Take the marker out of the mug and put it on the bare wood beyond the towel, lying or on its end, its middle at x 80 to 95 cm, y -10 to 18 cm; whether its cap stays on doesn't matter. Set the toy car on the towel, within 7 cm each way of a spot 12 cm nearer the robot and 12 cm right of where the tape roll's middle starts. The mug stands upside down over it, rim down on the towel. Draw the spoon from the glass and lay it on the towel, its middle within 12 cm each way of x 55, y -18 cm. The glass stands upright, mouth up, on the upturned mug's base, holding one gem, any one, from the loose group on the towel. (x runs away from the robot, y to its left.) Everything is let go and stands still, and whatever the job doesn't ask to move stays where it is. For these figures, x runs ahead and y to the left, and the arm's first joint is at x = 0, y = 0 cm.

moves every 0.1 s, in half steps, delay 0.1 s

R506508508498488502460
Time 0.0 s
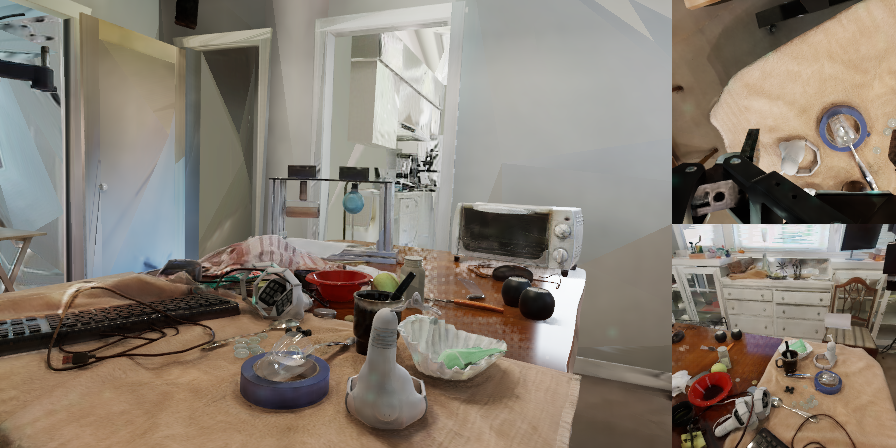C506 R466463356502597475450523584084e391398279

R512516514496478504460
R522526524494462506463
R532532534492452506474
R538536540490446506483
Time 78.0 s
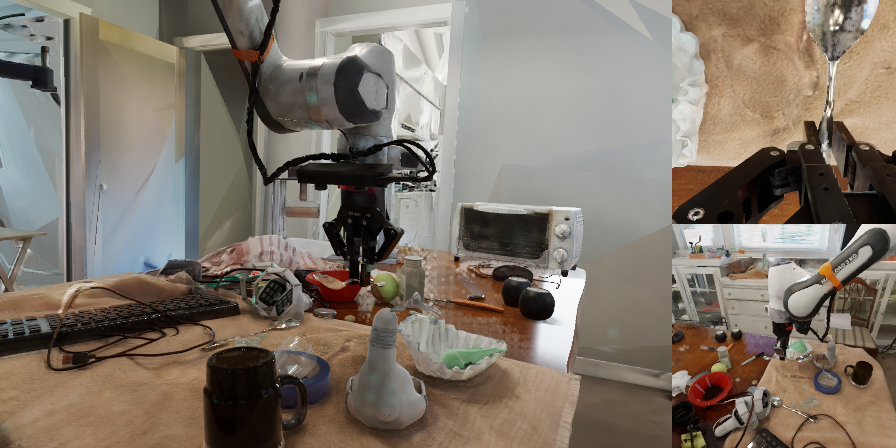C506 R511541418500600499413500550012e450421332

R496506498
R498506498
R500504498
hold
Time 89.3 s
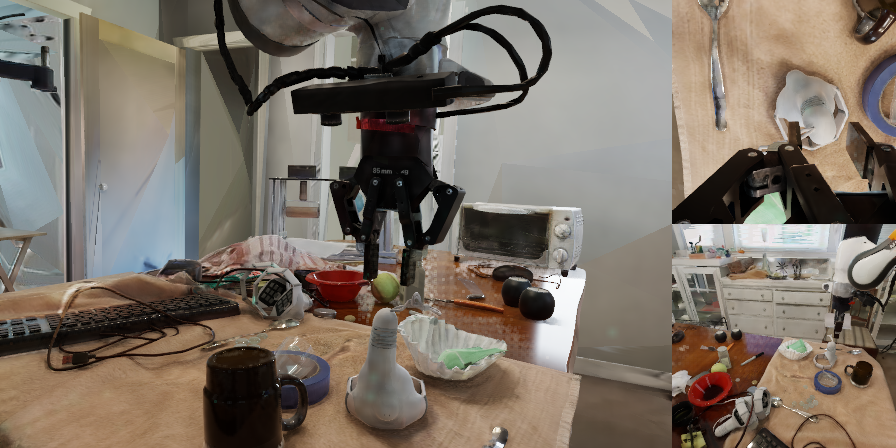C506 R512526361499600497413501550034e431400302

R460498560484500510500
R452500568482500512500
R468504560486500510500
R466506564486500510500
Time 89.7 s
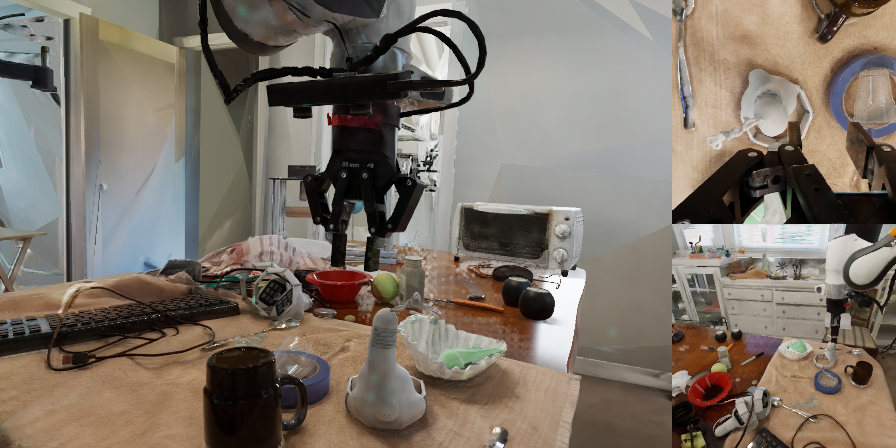C506 R504525369495599490413501549034e430400305

R464510566484502510500
R454510574482502512500
R468510562484502510500
R470530554486500508516
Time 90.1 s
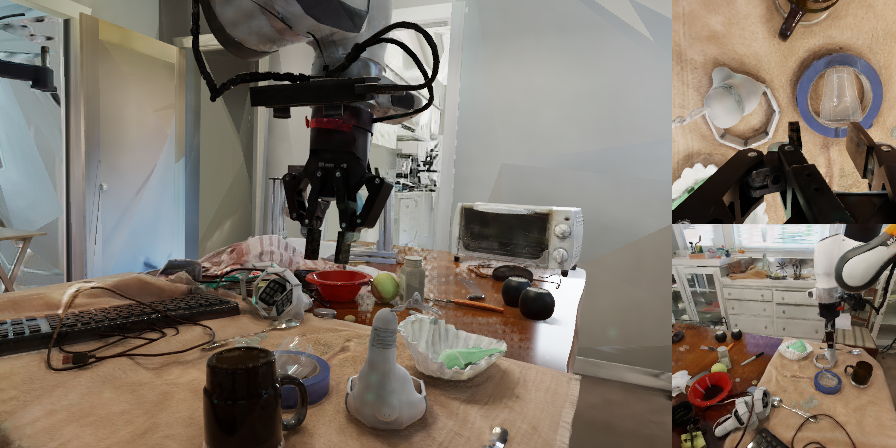C506 R496525377491598484413500549034e432402309

R476546542488500508516
R478556534488500508513
R480556532488502508500
R488544528490502506500
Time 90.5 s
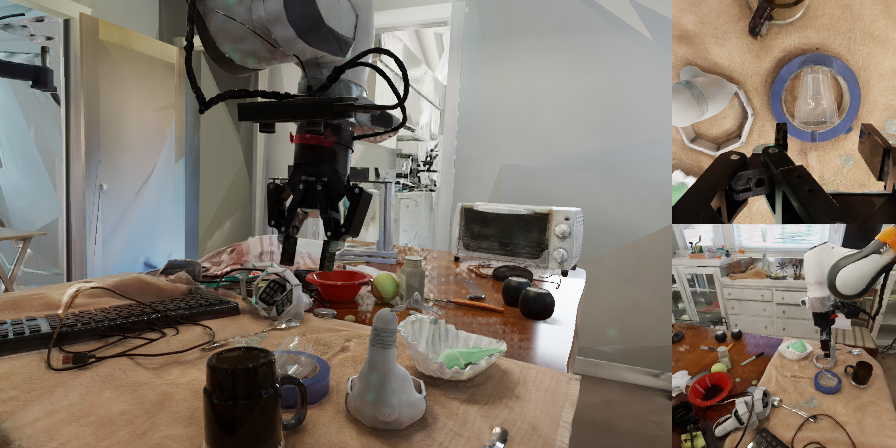C506 R491531380489597480413500549049e434404312

R496538522494502504500
R502532516
R506530514
R506528514
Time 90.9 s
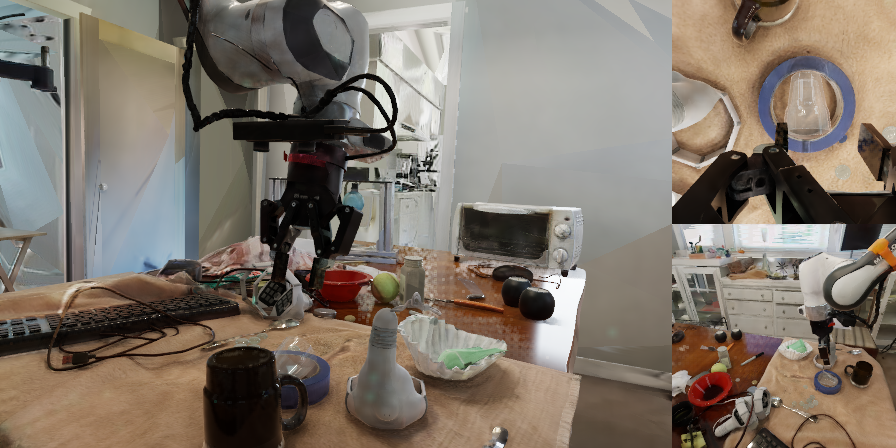C506 R489535381487597477413500549049e437405315

R508530514
R508532514
R508534514
R508532514
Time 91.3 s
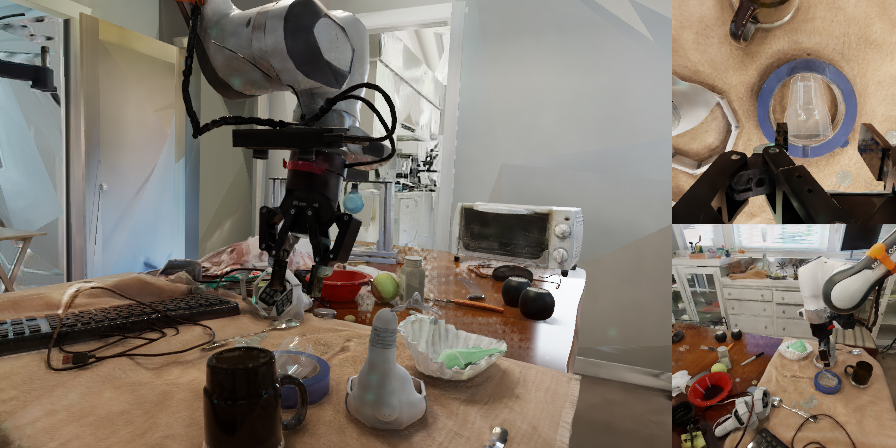C506 R488537381487596477413500549049e438406316

R508526514
R508520514
R508516512
R508514512
